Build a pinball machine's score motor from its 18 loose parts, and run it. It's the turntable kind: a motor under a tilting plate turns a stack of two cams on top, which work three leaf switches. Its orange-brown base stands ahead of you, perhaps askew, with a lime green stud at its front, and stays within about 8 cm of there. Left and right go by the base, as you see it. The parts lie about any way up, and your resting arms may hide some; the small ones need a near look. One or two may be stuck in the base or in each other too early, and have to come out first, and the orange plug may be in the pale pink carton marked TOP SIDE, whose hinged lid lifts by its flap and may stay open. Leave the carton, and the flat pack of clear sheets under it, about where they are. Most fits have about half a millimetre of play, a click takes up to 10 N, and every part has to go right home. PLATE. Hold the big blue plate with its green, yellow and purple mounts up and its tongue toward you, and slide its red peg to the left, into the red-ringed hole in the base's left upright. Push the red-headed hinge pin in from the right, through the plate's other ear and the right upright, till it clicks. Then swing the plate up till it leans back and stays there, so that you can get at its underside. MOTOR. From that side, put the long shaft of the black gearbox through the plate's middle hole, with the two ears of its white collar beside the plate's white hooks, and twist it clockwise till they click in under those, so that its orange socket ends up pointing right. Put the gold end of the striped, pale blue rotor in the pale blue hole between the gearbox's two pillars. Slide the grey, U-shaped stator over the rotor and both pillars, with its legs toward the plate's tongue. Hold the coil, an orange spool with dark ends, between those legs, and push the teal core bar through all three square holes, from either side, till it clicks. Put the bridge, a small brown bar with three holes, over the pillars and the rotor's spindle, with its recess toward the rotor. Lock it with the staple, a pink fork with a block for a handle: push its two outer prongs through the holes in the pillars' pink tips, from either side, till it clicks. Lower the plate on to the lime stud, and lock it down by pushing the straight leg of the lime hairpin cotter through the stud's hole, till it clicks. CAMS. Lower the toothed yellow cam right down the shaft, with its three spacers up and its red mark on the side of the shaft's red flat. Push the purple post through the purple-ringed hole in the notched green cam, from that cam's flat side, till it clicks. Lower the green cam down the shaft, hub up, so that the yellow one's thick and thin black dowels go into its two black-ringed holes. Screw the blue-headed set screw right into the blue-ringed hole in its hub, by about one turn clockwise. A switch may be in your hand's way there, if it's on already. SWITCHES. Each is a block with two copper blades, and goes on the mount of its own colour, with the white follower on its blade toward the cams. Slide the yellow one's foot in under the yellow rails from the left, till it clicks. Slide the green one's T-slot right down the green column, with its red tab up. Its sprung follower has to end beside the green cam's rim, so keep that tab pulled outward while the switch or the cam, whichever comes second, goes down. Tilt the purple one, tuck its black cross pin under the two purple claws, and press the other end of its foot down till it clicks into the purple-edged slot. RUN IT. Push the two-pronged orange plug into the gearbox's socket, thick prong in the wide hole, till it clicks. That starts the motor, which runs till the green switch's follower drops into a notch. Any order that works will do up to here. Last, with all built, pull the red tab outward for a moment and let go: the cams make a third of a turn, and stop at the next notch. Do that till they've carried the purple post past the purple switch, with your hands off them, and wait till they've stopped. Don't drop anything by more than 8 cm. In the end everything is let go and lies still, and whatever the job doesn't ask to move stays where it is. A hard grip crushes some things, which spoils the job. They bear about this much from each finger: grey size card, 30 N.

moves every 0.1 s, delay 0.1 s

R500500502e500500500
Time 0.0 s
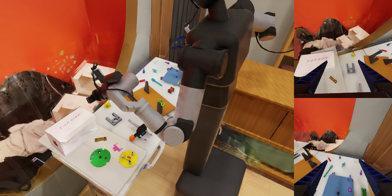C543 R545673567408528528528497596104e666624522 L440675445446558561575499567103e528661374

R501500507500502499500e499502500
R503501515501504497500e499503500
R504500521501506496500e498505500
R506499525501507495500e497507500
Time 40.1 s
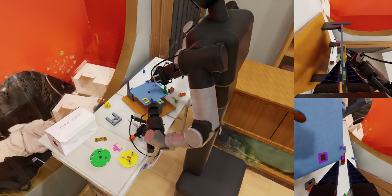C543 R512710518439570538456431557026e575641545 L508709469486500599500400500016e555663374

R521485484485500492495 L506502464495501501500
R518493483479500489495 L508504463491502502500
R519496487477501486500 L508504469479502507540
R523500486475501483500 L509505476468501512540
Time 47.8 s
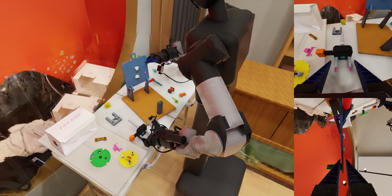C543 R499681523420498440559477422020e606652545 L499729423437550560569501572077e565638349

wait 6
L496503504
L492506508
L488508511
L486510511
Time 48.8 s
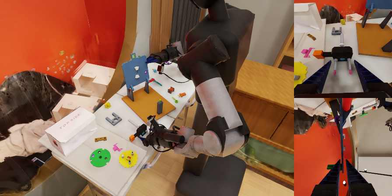C543 R499681523420499440559477422020e606652545 L497731425438550560569501572077e565640350

L489508509
L493505505
L497503502
L498501501
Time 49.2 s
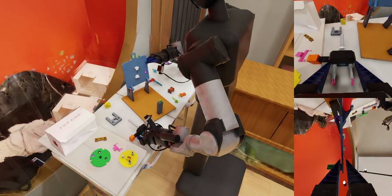C543 R499681523420499440559477422020e606652545 L494734429438550560569501572077e564645353

L499501501500499500460
L499500500500499500460
L500501500500500500460
L500501499500500500460
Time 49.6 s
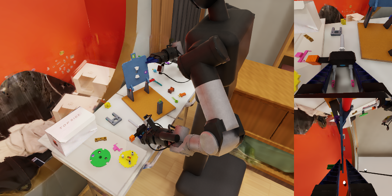C543 R499681523420499440559477422020e606652545 L493734429437550559569501572062e564645354

L500501499500500500460
L500501499500500500460
hold
hold
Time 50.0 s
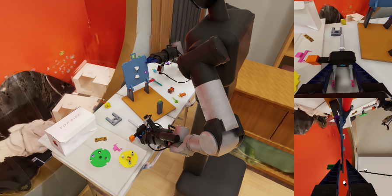C543 R499681523420499440559477422020e606652545 L493734429437550560569501572062e564645353

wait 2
R506500505 L500491500
R512500510 L500483500
R522494515502503498500 L499468508514490492490
R530488517503505496500 L498460515527481484490
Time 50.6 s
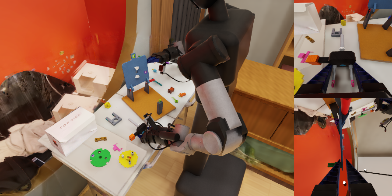C543 R503682525420500440558476422020e610650546 L493730429437550559567496574062e566643353

R532497489510500493540e548482506 L497464518533479479490
R527510461518494491540e540479506 L494470517535478477490
R521513450521492494540 L493474519535479475490
R517517450522491497533 L491475520535480474490
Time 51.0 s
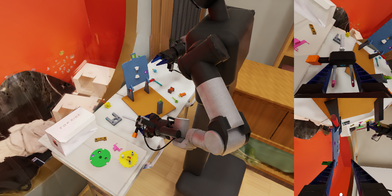C543 R514684519422521441557486419059e626643549 L492717435433543560531442576062e566640350

R513517444525489504520 L489476520535482474490
R508515441529488509508 L489476521536482473490
R495501439529489518500 L489476522535483473490e494506502
R484489439528489525500 L490476523535484472490
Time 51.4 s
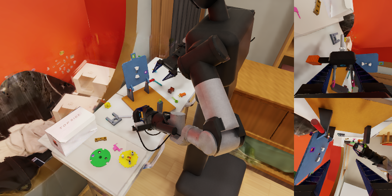C543 R518692497427539444567523429085e627639552 L488708442433540562481409537062e562641350

R473483443521492525500 L489475523536485472490
R467481448516494524500 L489474523536486472490
R470488460510495517500 L491477520531489476490
R475496469506497511500 L492479518527490479490
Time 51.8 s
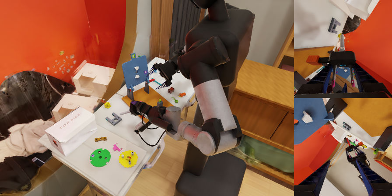C543 R507687476421530447558563448085e613643553 L484700450435535567440422482062e561644352

R476502479504499506500 L494484514521492483490
R478503479502499504500 L496485513518493486490e512509512
R478505482 L496487511517494487490e512509512
R480508482 L497487510517494487490
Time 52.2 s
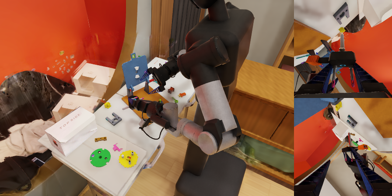C543 R498687467419525447553570452085e600647550 L482695456435531569427450454062e563648356

R481508486 L497490508516494487490
R483507488 L498490509516494486490
R487504491e484501494 L498491508516494486490e497503502
R491502494e487499497 L499490510515494486490
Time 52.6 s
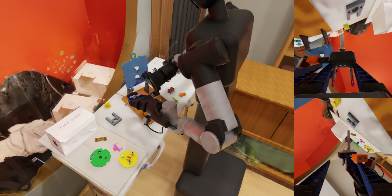C543 R491690462419525447553570452085e592650545 L481692458435529570424478439062e566650359

R495501497 L499492508513494488490
R498500498 L501493509511496490490e512506511
L501496505509497492490e515506512
L499495502506497495490
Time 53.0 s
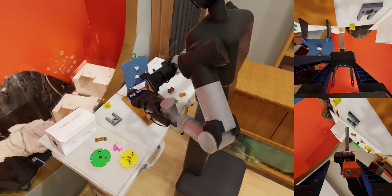C543 R489691461419525447553570453085e590650545 L481690462435528571427503432062e565651360

L499497501502498498490
L500496502
L500497501
L500497501
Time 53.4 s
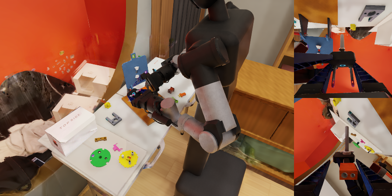C543 R489691461419525447553571453085e589650544 L481690462434528570429508430062e565652361

L500497501
L500497501
L500498500
hold
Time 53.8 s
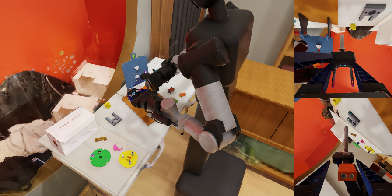C543 R489691461419525447553571453085e589650544 L480690462434528570429508430062e565652361

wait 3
R497501497500500499500e493497500
R493503495e489498498
R490503492500499499500
R489504492
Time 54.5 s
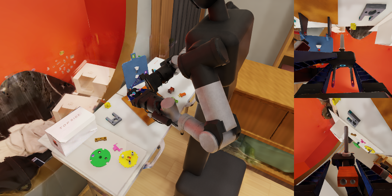C543 R487691459419526447554570453085e586649544 L481689462434528570429508430062e566652361

R492503494
R496503497
R497501499
R498500500
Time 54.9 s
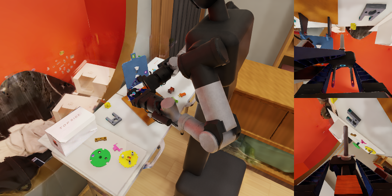C543 R484692457420526446554570453085e583650542 L481689462434528570429508430062e566652361

R499499500500500500460
R499499501500500500460
R500500500500500500460e503503499
R500500500500500500460
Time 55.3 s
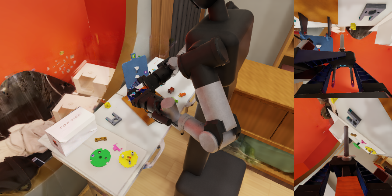C543 R484692457420526447554570453070e583650541 L481689462434528570429508430062e566652361

R500500500500500500460
R500500500500500500460
hold
hold
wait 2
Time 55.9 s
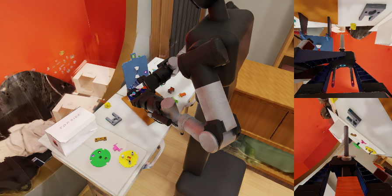C543 R484692457420526447554570453070e583650541 L481689462434528570429508430062e566652361

L500500500500500500514
L500500500500500500509
L500500500500500500506
hold
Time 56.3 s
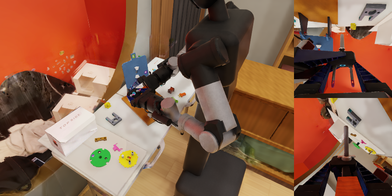C543 R484693457420527446554570453070e583650541 L481689462434528570429508430071e566652361

hold
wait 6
L504498496
L508496491
L514495483
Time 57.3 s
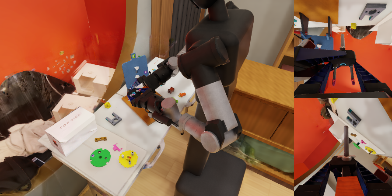C543 R484692457420526446554570453070e583650541 L482689461435527571428508431070e569650361

L518493478e547482512
L513498464491501506500
L506503453481502512500
L500503451472506520500e516474490
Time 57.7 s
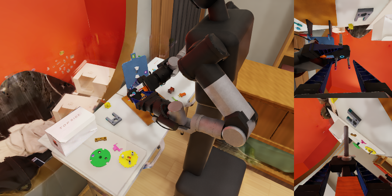C543 R484692457420526446554570453070e583650541 L488687450434529570427497432070e584644364

L498501456467512525500e506477486
L499499470467517526500
L500498481468520526500
L500499494470524526500
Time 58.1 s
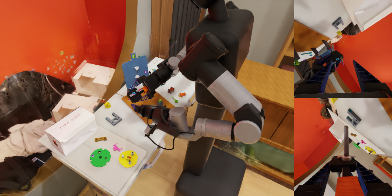C543 R484692457420526446554570453070e583650541 L488687436436537567427443462070e586636359

L499501501471525526500
L495504508472527525500
L494508511473528524500
L489509509474526522500
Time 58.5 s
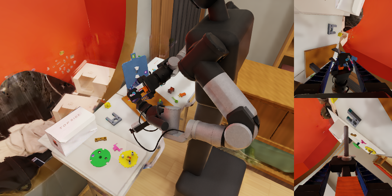C543 R484692457420526446554570453070e583650541 L488689437448545572452414518070e575634351

L485511506474523520500
L473510501472521520500
L463509497470519520500
L449500488469514520500
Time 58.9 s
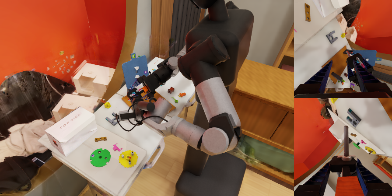C543 R484692457420526446554570453070e583650541 L480695438456561566491424564070e558637347

L442492482470509520500
L447484482476504517500e461509508
L457482484483500512500e470507508
L470485488489499508500
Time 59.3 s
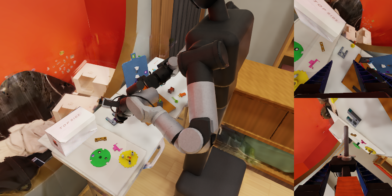C543 R484692457420526446554570453070e583650541 L459693430446571545515456588070e540642349

L479489491493499506500
L490495495497499503500
L496498498
hold
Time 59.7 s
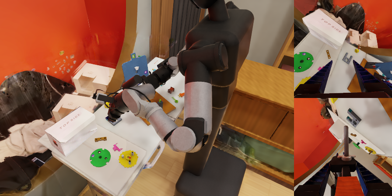C543 R484692457420526446554570453070e584651541 L453689427441571538517465592070e535642350

hold
R502486497498495501490
R503473495496490503490
R515483517506487501490e512485521
R527500538516486498490
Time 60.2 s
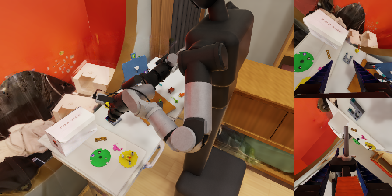C543 R486687456425524438558570458070e585649543 L452689427440571538517465592070e535642350

R529508532524486498490
R521507520519491498490
R528513528528489498490
R519512524520494498490
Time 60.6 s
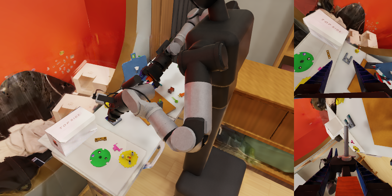C543 R495688468436544437564576488070e578626556 L452689427440571538516465592070e535642350

R510506514512496500490e484464500
R504504507503500499490
R502501501
R502501501
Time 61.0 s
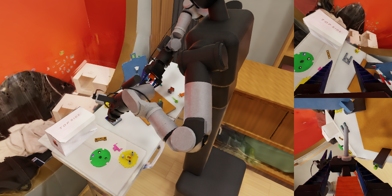C543 R499690472439553440565576501070e571611557 L452689427440571538516465592070e535642350

R501501502
R501501502
hold
hold
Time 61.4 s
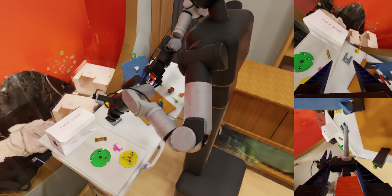C543 R499691472439553441565576501070e571611558 L452689427440571538516465592070e535642350

hold
Re510511503
Re516518505
R499498499e515518504
R499497498e512515502
R500496497e513515502
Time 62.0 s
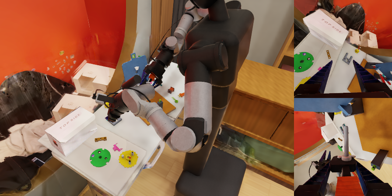C543 R499692473439554442565576503070e575615559 L452689427440571538516465592070e535642350

R500494496496500500490
R499494497496500500490
R499495498
R499497499
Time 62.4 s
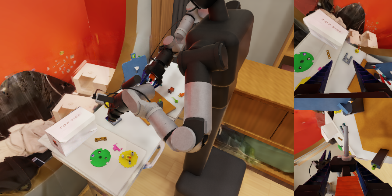C543 R499691473440553441565576502070e577617559 L452689427440571538516465592070e535642350

R500498498
hold
hold
hold
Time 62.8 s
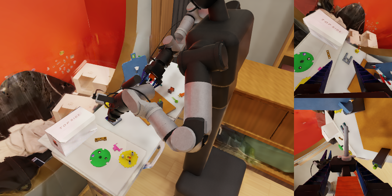C543 R499691472439553440565576501070e577618559 L452689427440571538516465592070e535642350

hold
hold
hold
R500499499e501501500
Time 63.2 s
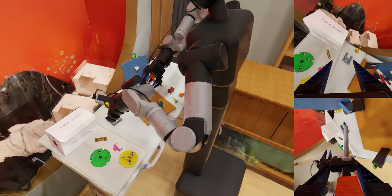C543 R499691472440553440565576501070e577618559 L452689427440571538516465592070e535642350

R501496495499499501490e501502500
R503491488496497502490e501503500
R506486482495495502490e501504499
R508482477494494502490e500504499
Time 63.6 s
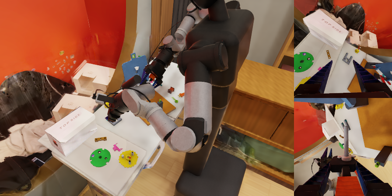C543 R500688470440550437564577500070e578619559 L452689427440571538516465592070e535642350

R511477472492492503490e501506499
R515475470492490503490e502508498
R517474469492490503490e502508498
R520474469492489504490e504511498
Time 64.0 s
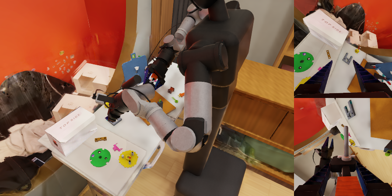C543 R504679459447541426561579500070e579621559 L452689427440571538516465592070e535642350

R524475470493487503490e505513498
R526477473495487502490e505512497
R526478476496488503490e505511497
R527483479498488503490e505511497
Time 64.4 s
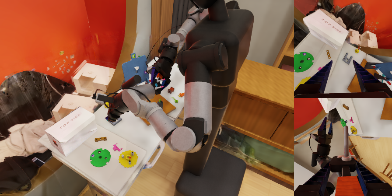C543 R514670448460533414558582504070e580625558 L452689427440571538516465592070e535642350

R527488484500488502490e505512497
R524493489502489502490e506512497
R519498494504491502490e506512496
R515503498507494502490e507512496
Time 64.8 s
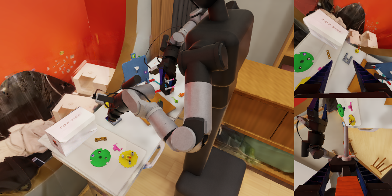C543 R525668443473535410554583516070e583630557 L452689427440571538516465592070e535642350

R509507503509497502490e507512496
R503509507510499502490e507512496
R497512512511501502490e507511496
R491513516511504502490e508511496
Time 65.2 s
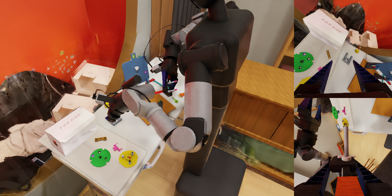C543 R527673447475548416552580530070e586635555 L452689427440571538516465592070e535642350

R486513521511507501490e508511496
R483511524511509501490e508510496
R480509527511511502490e508509496
R479507529510513502490e507508496
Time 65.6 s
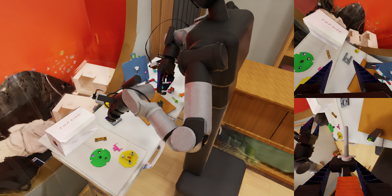C543 R520680458464562430556574538070e589639554 L452689427440571538516465592070e535642350

R478505530509513502490e507508496
R479502530508513502490e506507496
R481500529506513502490e506506497
R484499527505512502490e506506497
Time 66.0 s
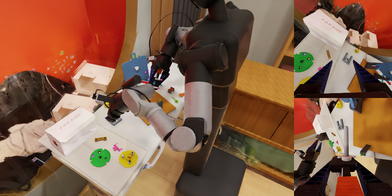C543 R510682472450570450562570535070e591641552 L452689427440571538516465592070e535642350

R487499523504510501490e504505497
R491498517503508501490e503504498
R494497512502506501490e503503498
R498498505e502502499
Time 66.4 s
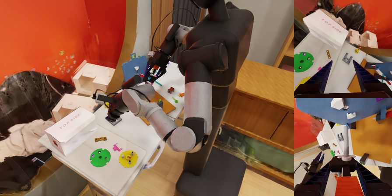C543 R505682483441572463566569530070e593643552 L452689427440571538516465592070e535642350

R500498499e501501499
R501499497
R501499496
R502500496
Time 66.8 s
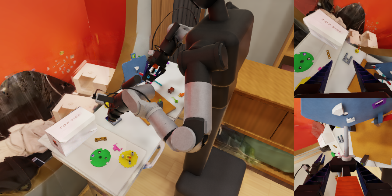C543 R504682484440572465567569529070e594643551 L452689427440571538516465592070e535642350

R502499496
R502499496
R501499497
R500499498
R500500498
